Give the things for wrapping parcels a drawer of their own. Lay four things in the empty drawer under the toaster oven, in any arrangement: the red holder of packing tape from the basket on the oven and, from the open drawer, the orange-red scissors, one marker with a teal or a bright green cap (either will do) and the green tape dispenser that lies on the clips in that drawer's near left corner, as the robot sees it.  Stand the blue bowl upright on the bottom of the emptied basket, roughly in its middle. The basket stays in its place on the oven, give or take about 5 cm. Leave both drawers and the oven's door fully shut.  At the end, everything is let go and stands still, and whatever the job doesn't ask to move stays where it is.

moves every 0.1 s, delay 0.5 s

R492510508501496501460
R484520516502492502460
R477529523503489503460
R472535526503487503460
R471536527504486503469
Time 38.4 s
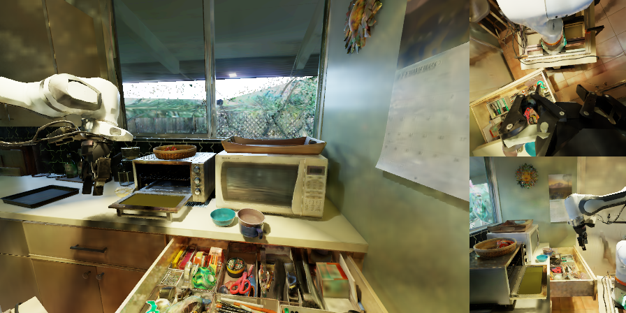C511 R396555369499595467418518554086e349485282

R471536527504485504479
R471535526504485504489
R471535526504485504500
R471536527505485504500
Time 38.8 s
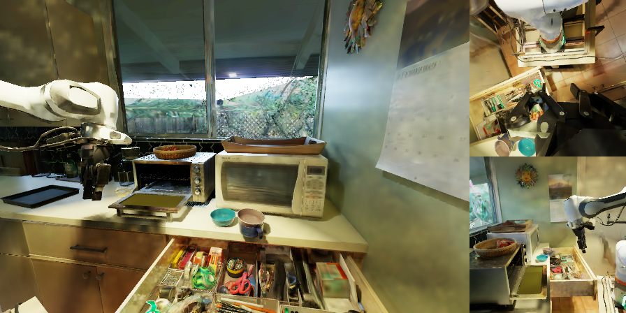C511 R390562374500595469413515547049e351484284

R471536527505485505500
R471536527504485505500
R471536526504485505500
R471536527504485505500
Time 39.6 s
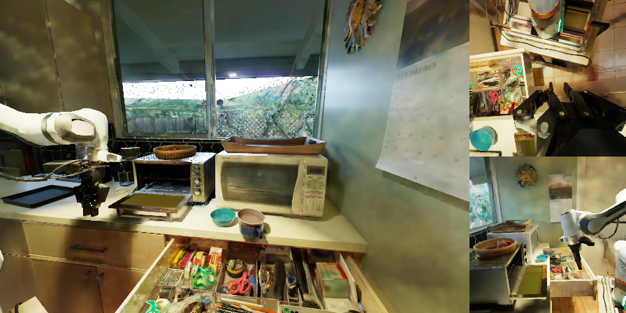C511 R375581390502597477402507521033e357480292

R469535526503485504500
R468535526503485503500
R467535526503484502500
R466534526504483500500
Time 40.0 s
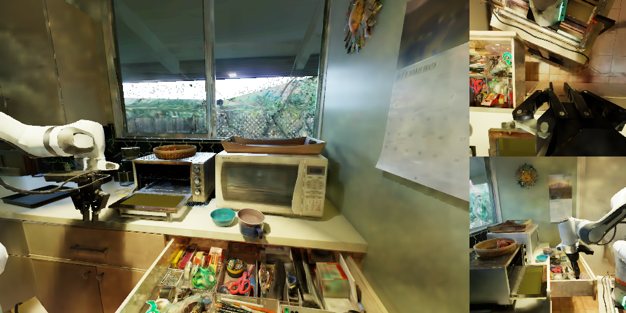C511 R367591397503598481400504506033e360478300

R467532527504482498500
R467531527504481496500
R466530527504480494500
R465530526504480492500
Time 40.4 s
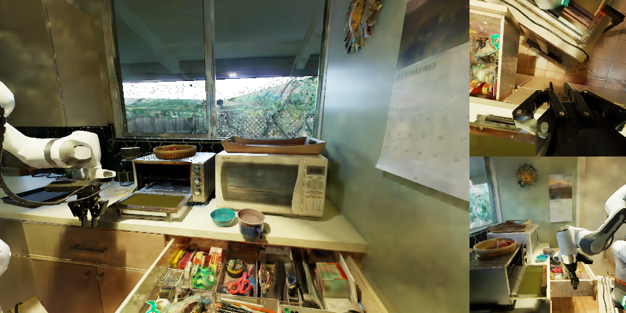C511 R359600403503599484400502494033e361476309

R463530526505480491500
R461529524505480489500
R460528523506479487500
R460526521506480486500
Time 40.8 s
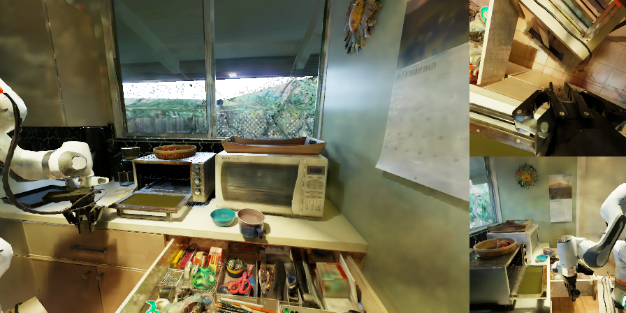C511 R350609409509599489403506475033e362476320

R460524519506480485500
R462521517506481484500
R466517515506482482500
R468515514507482481500
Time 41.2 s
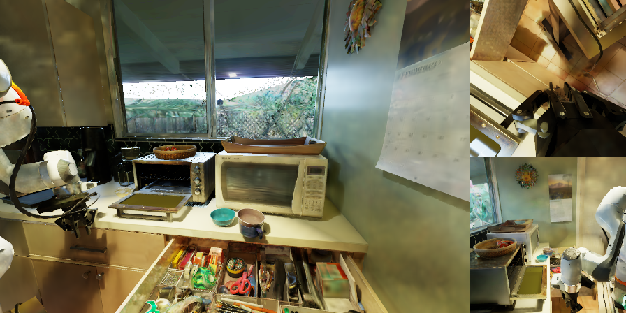C511 R339618416525597499415522452033e363479334

R469513513507482481500
R469513513507482480500
R469513513507483480500
R469514514508483480500
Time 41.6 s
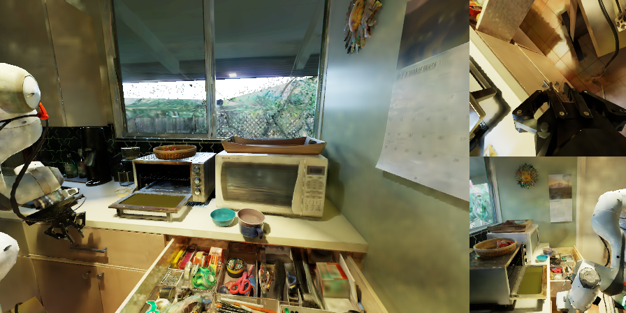C511 R329625419540591512432538438033e361483347

R469515515508483480500
R470519518508483481500
R471523521507483481500
R478527526506487485500
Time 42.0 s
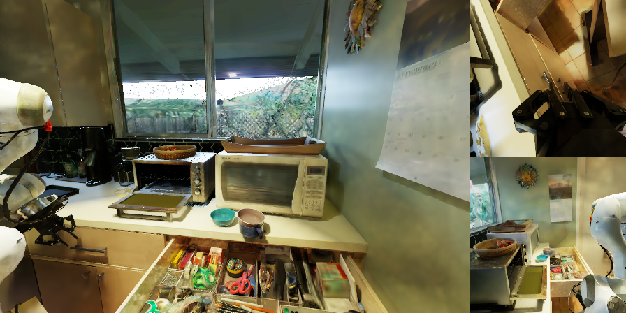C511 R320628421553581527454554429033e354490356

R485529530505491488500
R494530533504495493500
R500530535503498496500
R503525531502500498500
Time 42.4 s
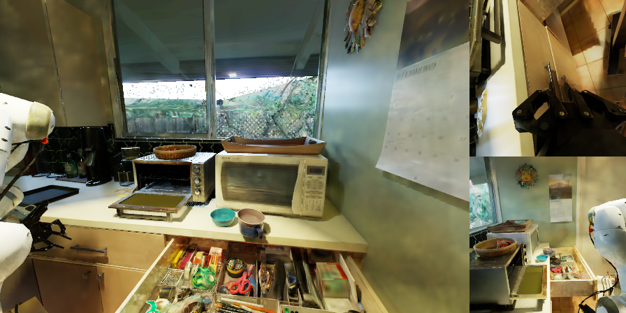C511 R311633424560568543479565427033e346499364

R503521526
R501517521
R499515517
R499513515
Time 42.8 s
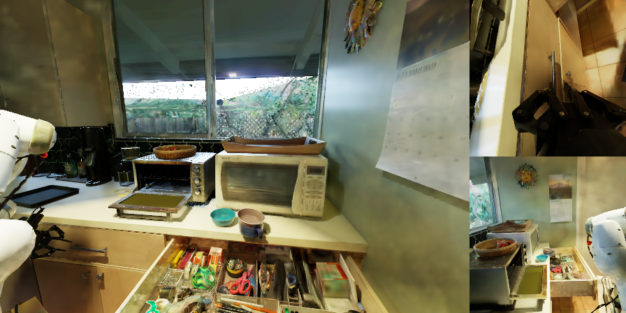C511 R310643432562562548488568427033e340508371

R499512513
R498512512
R498512512
R497509509501498499467
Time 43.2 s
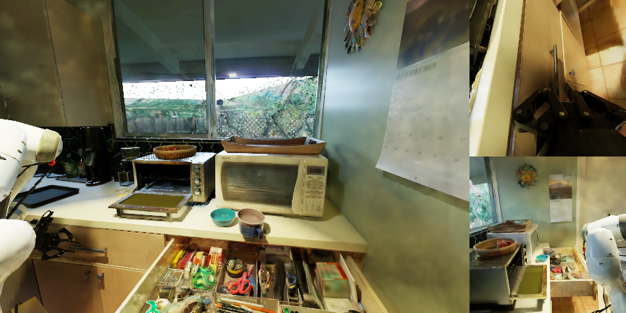C511 R311648437563562548488568428033e339514375

R497505507501498500467
R497502507501498500470
R497500505501499500480
R497502502501499500487
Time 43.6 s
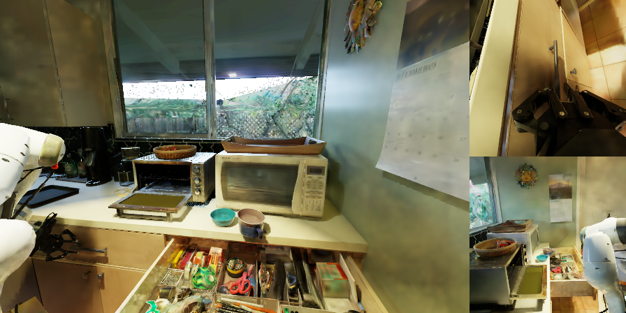C511 R312651439563561548488568428033e339516377

R497502502501499500487
R497502502501499500487
R497502502
R497502502
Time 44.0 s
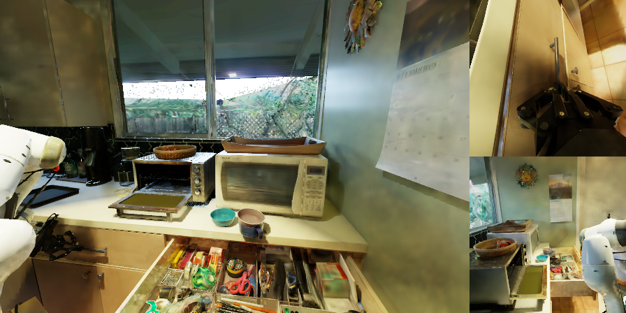C511 R311652440563561548489569428013e338518378

R497502502
R497502502
R495502488
R493502473
R491502460
R489502446
R487502436
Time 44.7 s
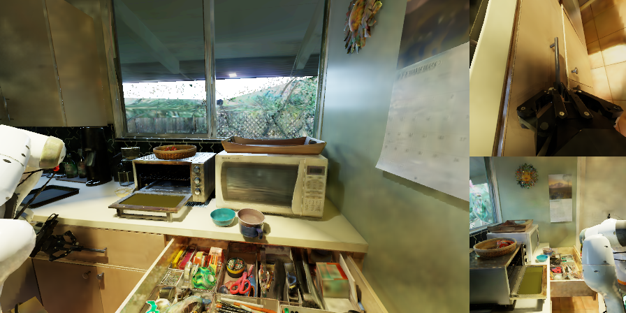C511 R311652440563561548489569428013e338518377

R487502431
R486502429498499502490
R487502431498499503490
R487502433498499503490
R487502435498500503490
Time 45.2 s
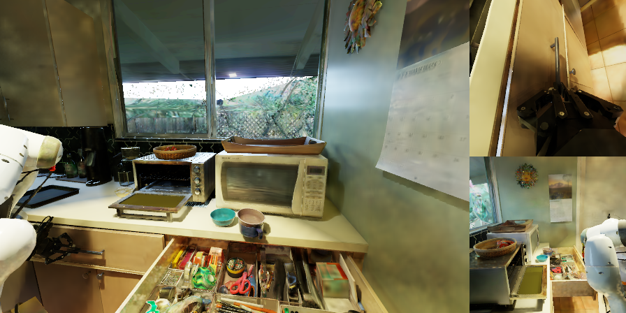C511 R310652432564558550490571430013e335516375

R488502436498500503490
R488502437498500502490
R488501437498500502490
R488501437498500502490
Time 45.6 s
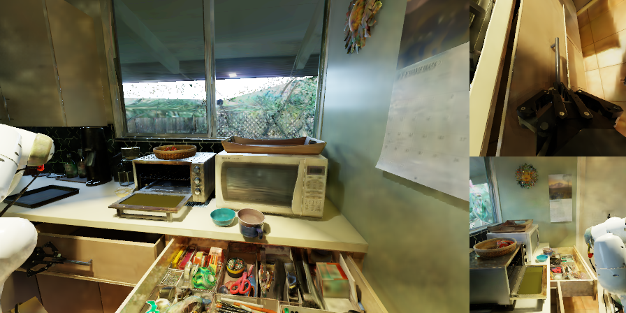C511 R308652417564558550491571430013e333514372

R489501445498500503490
R490501453498500503490
R491501461498500503490
R492501467498500503490
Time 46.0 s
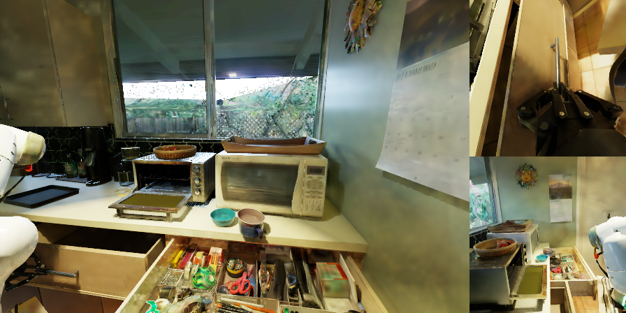C511 R306652403564558550491571430013e330513369

R493501470498500503490
R493501471498500502490
R493501475498500502490
R493501475498500502490
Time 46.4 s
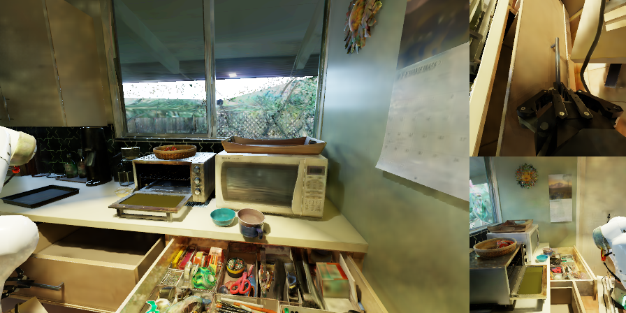C511 R304652389564558550491571430013e326512366

R493501475498500502490
R493501476498500502490
R494501478
R494501478
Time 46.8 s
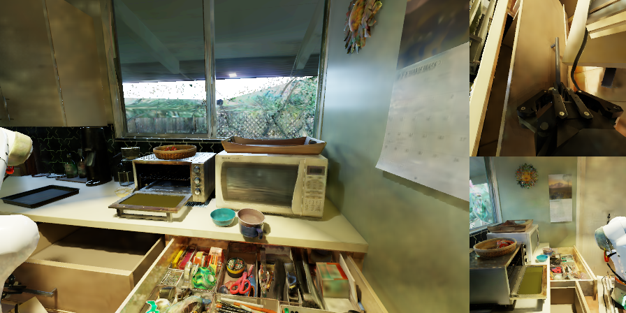C511 R304652386564559550491571430013e325512365

R494501478
R494501478
R494501478
R494501479
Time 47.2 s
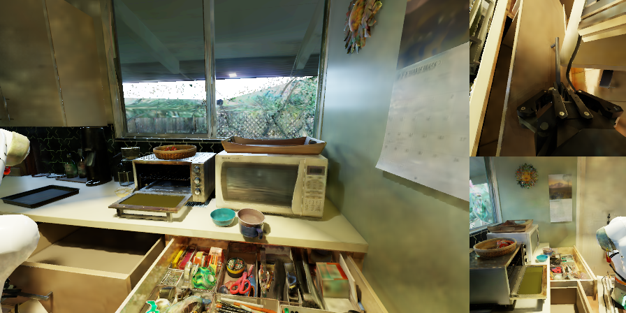C511 R303652382563559550491570430013e324512364

R494501479
R494501479
R494501479
R494501479
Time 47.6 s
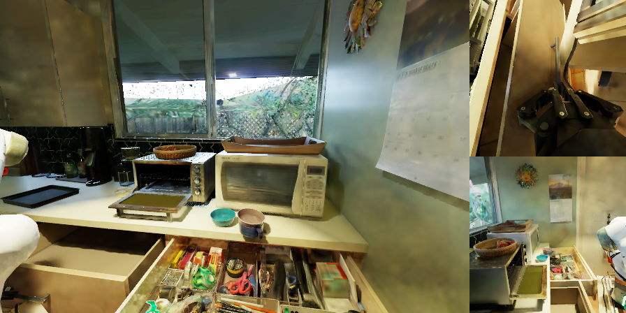C511 R303652381563559550491570430013e324512364

R494501479
R494501479
R494501479
R497500489498500502514
R500500500498500502513
R489486492498502503513
R480471485499504503505
R480455488499511507500
R484442494499517510500
R494436504499521512500
R503437510499523513500
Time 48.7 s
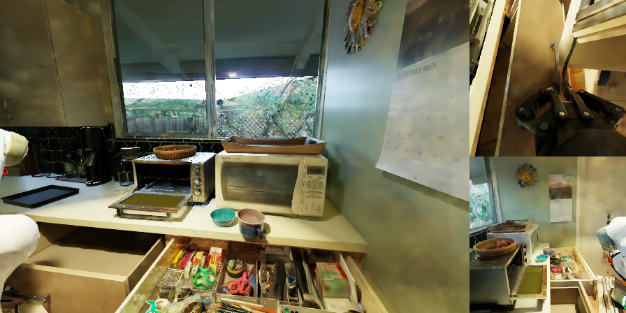C511 R301652380563560549489569429026e325511363

R509443513498524514500
R513449513498523514500
R518457514498523514500
R522462514499523514500
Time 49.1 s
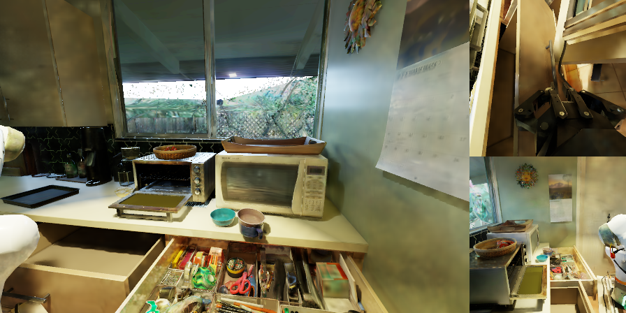C511 R295642376564566540474567431026e328505360

R527468517499523514500
R530472518499523514500
R534478521499522514500
R536482522500522514500
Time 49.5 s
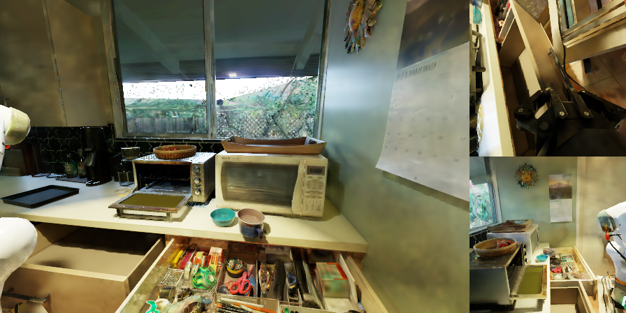C511 R295628381562575522448561440026e339494355

R539487524500523514500
R541490525500523514500
R543493525500523514500
R544494524500523514500
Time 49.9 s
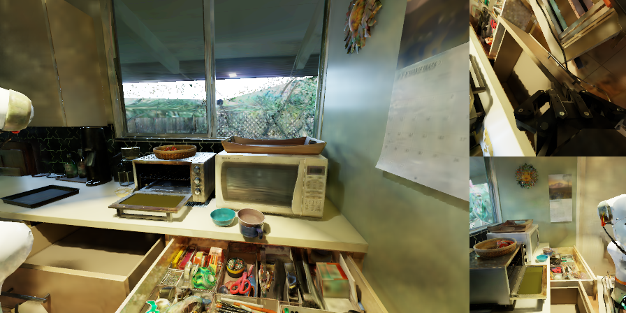C511 R301621388554584506427551454026e349487349

R546494521500522513500
R547494518500520512500
R548495514501518510500
R549495511501517508500
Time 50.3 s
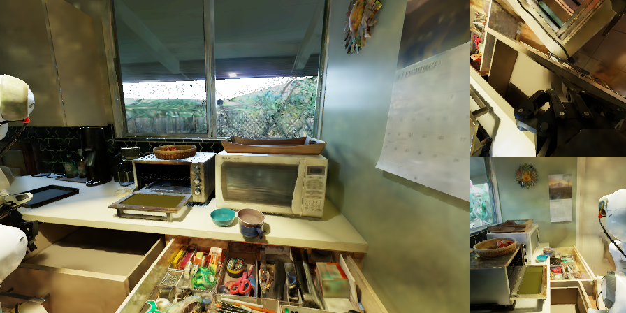C511 R312619398540591491410537477026e356483344

R550496506501515507500
R550496503501514506500
R551497499501512505500
R551497496501511504500
